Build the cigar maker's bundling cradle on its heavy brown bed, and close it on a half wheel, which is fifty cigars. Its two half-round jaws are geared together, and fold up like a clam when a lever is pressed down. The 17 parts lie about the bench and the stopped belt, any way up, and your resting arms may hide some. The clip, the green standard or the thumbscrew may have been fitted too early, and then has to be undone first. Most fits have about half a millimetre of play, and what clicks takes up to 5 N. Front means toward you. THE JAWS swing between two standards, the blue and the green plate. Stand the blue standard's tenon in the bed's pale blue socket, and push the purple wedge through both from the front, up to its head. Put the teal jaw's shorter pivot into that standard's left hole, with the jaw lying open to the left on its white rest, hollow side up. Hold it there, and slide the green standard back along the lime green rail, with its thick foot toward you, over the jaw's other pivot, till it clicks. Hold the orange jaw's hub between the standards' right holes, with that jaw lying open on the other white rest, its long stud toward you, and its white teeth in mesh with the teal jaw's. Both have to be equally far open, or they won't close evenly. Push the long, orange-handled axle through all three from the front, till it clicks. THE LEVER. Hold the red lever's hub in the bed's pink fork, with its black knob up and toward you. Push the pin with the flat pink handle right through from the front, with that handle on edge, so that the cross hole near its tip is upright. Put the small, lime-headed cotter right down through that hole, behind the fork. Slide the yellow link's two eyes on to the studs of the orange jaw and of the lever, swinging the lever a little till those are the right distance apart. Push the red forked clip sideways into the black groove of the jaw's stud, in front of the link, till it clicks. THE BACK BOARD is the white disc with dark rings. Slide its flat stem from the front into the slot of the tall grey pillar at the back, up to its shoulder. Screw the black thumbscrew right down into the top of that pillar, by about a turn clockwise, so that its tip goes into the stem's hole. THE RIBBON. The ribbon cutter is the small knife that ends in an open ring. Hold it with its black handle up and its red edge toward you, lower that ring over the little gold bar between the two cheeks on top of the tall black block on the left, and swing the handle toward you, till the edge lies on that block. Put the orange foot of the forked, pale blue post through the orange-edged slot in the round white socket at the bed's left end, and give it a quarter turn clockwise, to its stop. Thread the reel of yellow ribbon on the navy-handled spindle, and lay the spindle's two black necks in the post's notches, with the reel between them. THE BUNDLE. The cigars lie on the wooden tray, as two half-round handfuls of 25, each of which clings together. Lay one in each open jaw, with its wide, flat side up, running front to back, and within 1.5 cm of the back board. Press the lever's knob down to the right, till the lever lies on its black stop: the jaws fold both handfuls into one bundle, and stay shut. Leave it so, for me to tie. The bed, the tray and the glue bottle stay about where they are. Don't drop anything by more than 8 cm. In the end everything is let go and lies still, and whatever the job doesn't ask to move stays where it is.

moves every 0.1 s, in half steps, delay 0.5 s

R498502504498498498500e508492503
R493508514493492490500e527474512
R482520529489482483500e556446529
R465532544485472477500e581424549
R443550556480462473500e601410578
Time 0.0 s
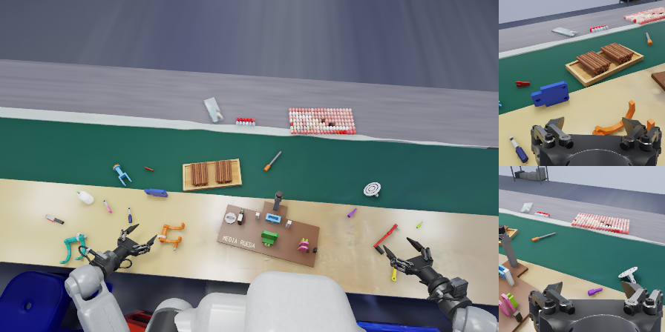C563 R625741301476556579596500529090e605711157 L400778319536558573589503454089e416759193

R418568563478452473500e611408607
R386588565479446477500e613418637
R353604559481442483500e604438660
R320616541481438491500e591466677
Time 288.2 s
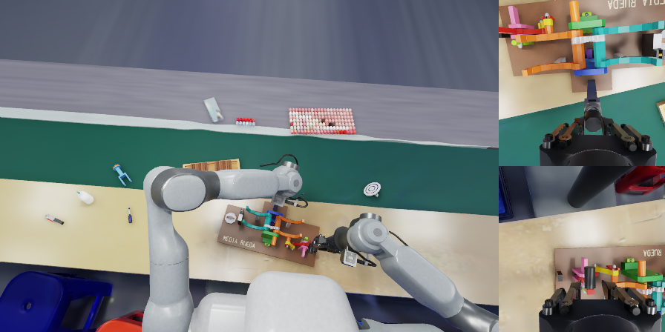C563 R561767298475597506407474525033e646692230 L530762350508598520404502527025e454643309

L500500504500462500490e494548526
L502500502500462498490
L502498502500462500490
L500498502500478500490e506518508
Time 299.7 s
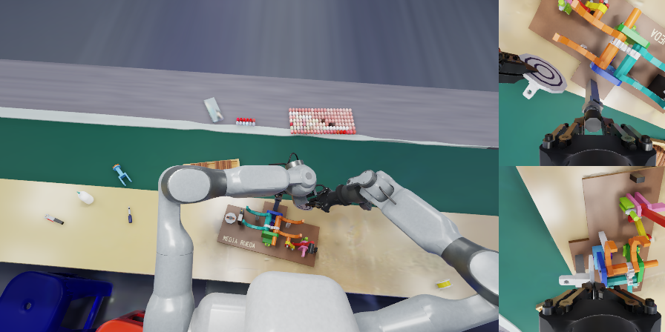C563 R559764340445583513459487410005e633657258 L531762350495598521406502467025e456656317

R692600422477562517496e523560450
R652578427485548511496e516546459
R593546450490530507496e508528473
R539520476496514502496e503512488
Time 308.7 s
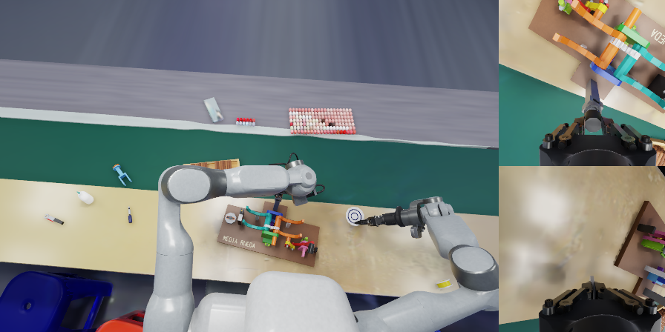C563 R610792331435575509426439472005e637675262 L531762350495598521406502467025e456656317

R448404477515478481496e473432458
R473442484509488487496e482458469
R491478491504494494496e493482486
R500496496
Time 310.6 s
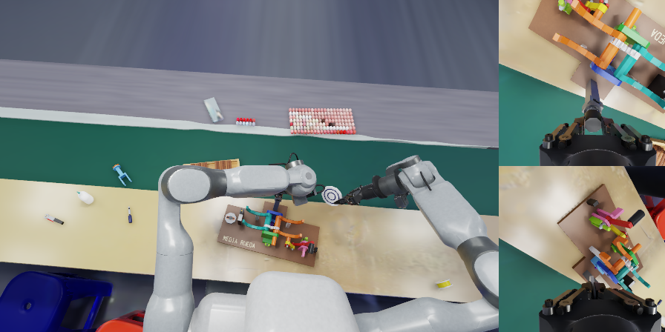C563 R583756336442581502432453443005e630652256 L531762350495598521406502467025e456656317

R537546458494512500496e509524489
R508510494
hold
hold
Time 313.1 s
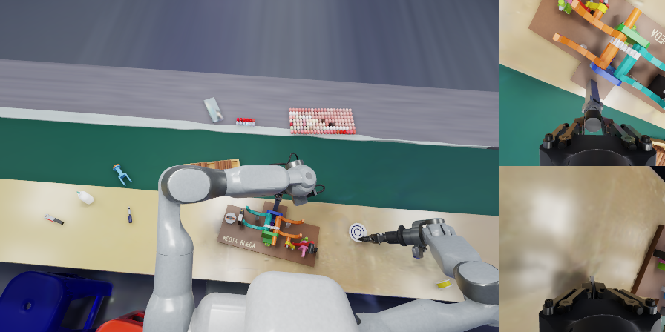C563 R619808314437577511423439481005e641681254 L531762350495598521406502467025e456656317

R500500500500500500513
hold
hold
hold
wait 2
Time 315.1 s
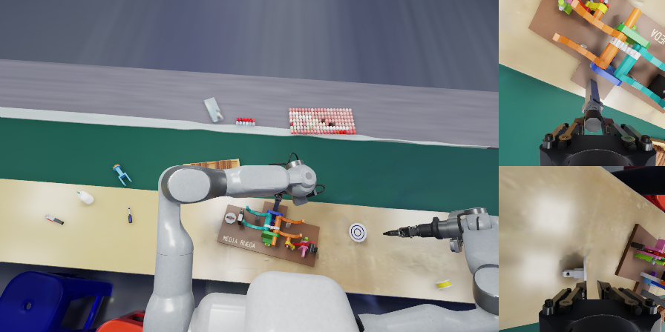C563 R638779314437577510423439480018e641673249 L531762350495598521406502467025e456656317

R500502496
R500502496
hold
hold
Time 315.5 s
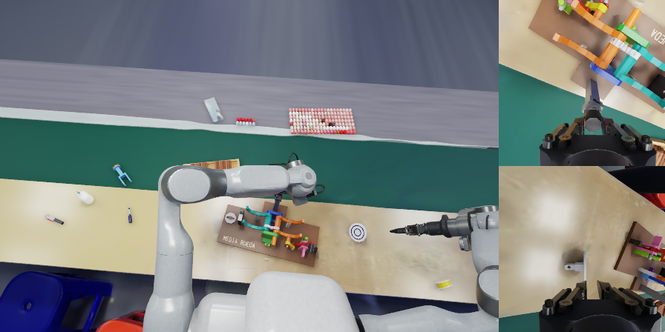C563 R641775315437577511422440480018e641671248 L531762350495598521406502467025e456656317

hold
R494508498500502502500e503508492
R477530491504502508500e512530475
R457556487509504513500e521558453
R439574480511506519500e526584428
R427578478517510521500e522604406
R431570482523514521500e513612385
R441554488527518516500e498616372
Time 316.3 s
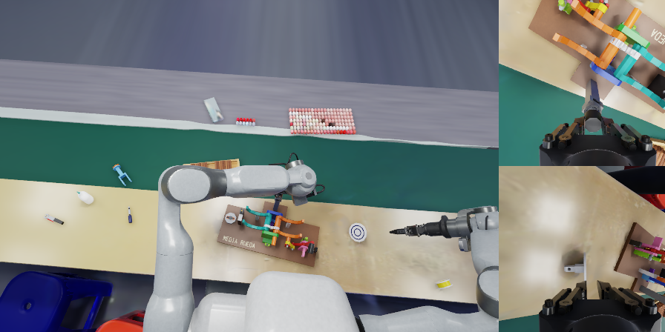C563 R640777314437577511423439481018e642673246 L531762350495598521406502467025e456656317

R467540486529524510500e481610361
R487526487528528506500e467602362
R511506491526530500500e456584374
R527498488522528495500e453564391
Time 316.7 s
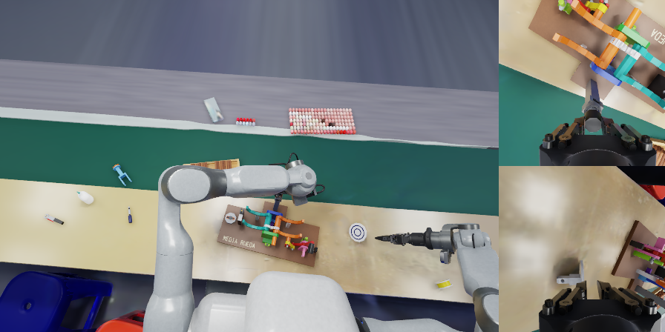C563 R629790311430568521429434477018e645688232 L531762350495598521406502467025e456656317

R531496484516524495500e459544414
R523496487510516497500e471526448
R514498493504508498500e487512477
R506498500
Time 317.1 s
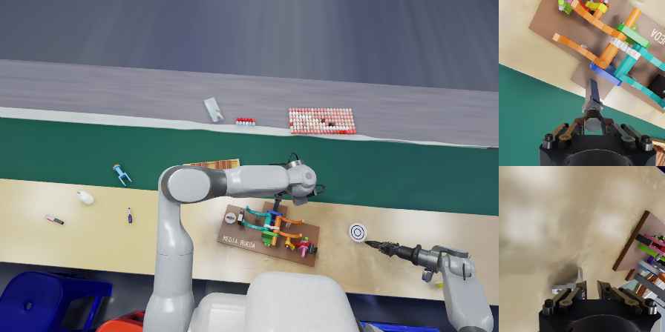C563 R623798310432560543428435476018e642707209 L531762350495598521406502467025e456656317

hold
hold
hold
R489514511
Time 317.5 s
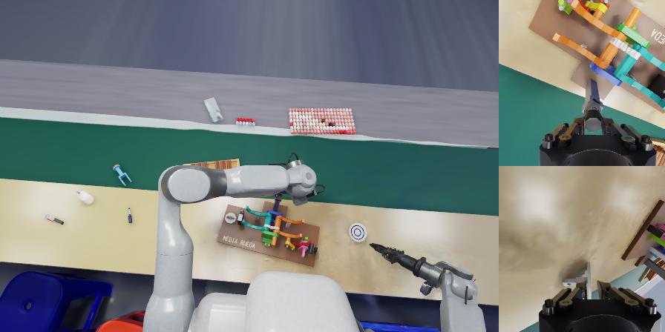C563 R628798307440557557423439480018e636716194 L531762350495598521406502467025e456656317

R475526522498498500500
R466526526e514496529
R472518530
R477516521498498500500
R481510517
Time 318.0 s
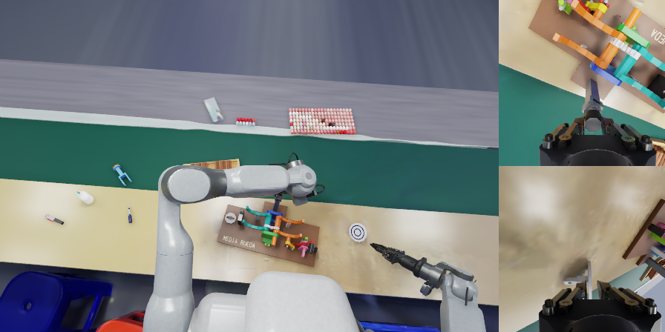C563 R628798308441557557422440480018e635716194 L531762350495598521406502467025e456656317

R485506517
R487506515e509490515
R489504513e509488515
R490504507
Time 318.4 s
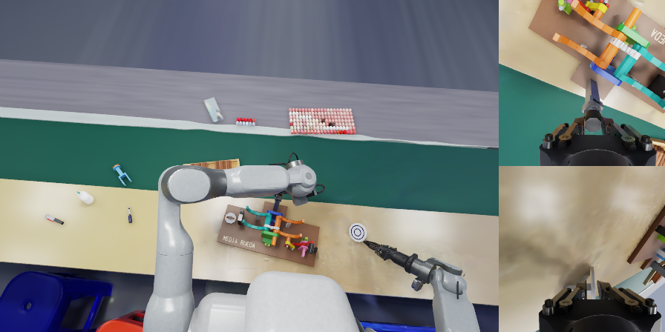C563 R623804312441558556422440481018e637716197 L531762350495598521406502467025e456656317

R492504504
R493502508
R493502510
R493500510
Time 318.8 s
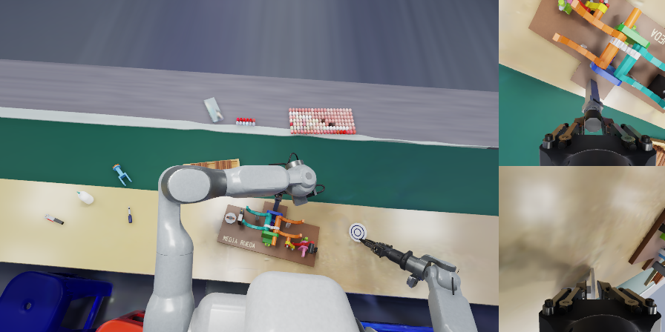C563 R621806314441558556423440480018e638716200 L531762350495598521406502467025e456656317

R495498508
R496496506
R498496504
R498496504
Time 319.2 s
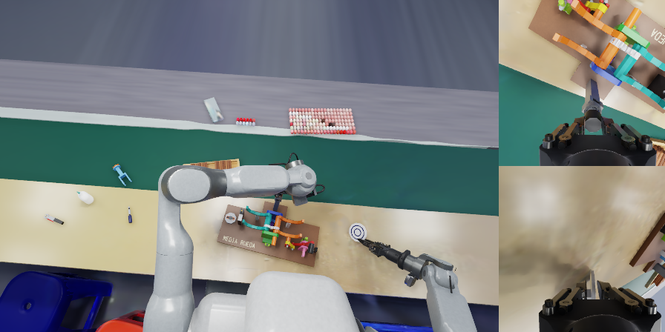C563 R619807315441559555423440481018e638716201 L531762350495598521406502467025e456656317

R498496504
Re504492506
Re504492506
hold
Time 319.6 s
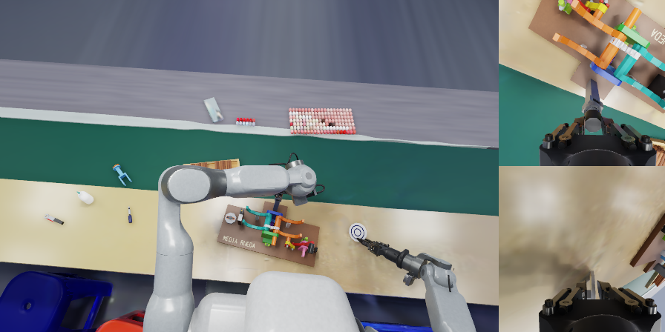C563 R619807315441558555423440480018e639716202 L531762350495598521406502467025e456656317

hold
hold
R500502498500500500481
R500500500500500500481
R500500500500500500489
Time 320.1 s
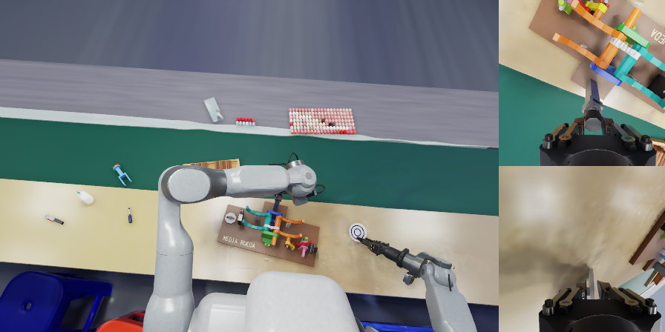C563 R619807316441558556423440480018e639715202 L531762350495598521406502467025e456656317

hold
hold
hold
hold
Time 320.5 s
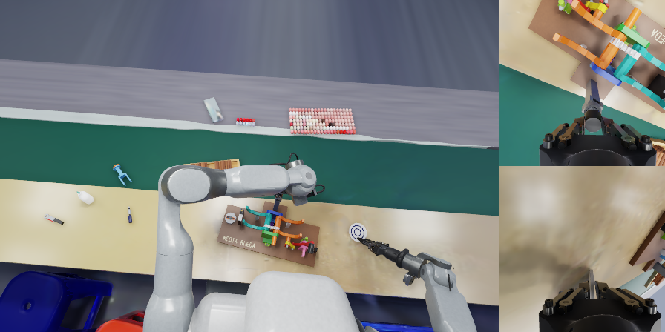C563 R619807316441558556423440480008e639715202 L531762350495598521406502467025e456656317

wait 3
R493492508502496498496e502496506
R468470532506488494496e509488519
R430438560513476489496e516476535
R389404581519464485496e523462553
R355382583525456480496e526450565
R324368569527450476496e525436575
R302366542528444474496e521428581
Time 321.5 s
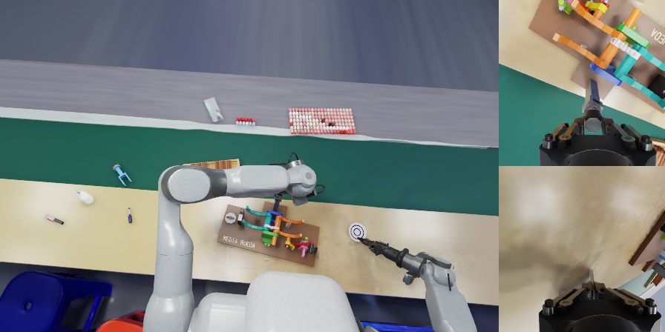C563 R617806317440558555422441479005e640714204 L531762350495598521406502467025e456656317

R288372509530440472496e515420583
R292388475530440472496e507416582
R300412438526440472496e501414578
R327432417524446472496e494414568
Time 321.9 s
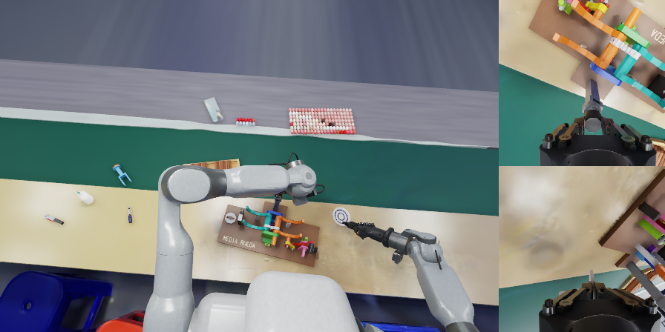C563 R595789331434559548425453454005e643706213 L531762350495598521406502467025e456656317

R356450407523452477496e490420559
R388468407519458481496e487432545
R425484422513468485496e488450535
R457492453509480489496e491468521
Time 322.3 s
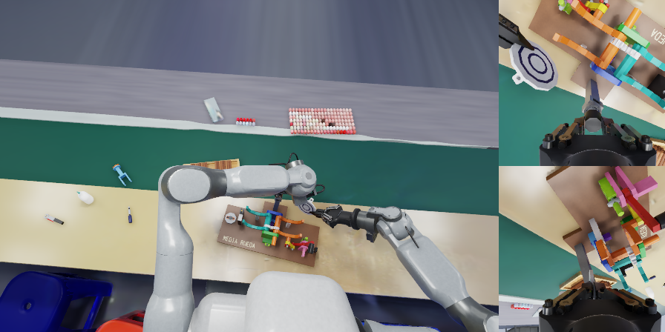C563 R555766331429563533443478421005e646692228 L531762350495598521406502467025e456656317

R485496483506492494496e497486510
hold
R502498504
R500498504
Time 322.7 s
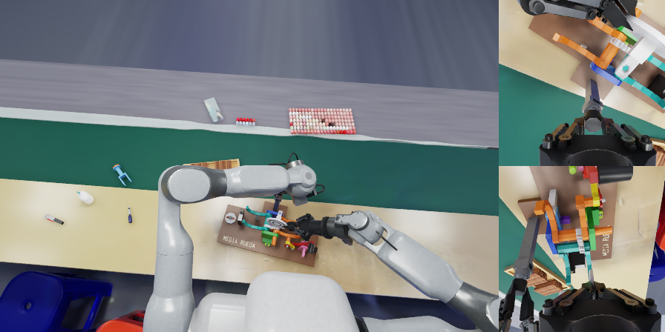C563 R529757314431569520468496405005e644678238 L531762350495598521406502467025e456656317

R500498504
hold
R507510514e497496510
R517536545498502500496e488482541
